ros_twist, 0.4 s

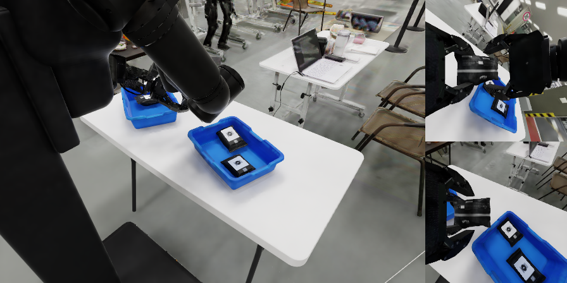R 431 37 176, 39 6 -92, -81 -45 -38, 96. L 421 70 156, 62 -64 -46, -78 -45 -43, 74. Camera -241 -591 697, 60 50 -63, 64 -77 1

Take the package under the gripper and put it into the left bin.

right_twist: {linear: {x: 0.022, y: -0.139, z: 0.025}, angular: {x: 0.09, y: 0.08, z: -0.14}}
right_gripper: {position: 0.103}
left_twist: {linear: {x: -0.050, y: 0.121, z: -0.003}, angular: {x: -0.03, y: 0.15, z: 0.11}}
left_gripper: {position: 0.048}
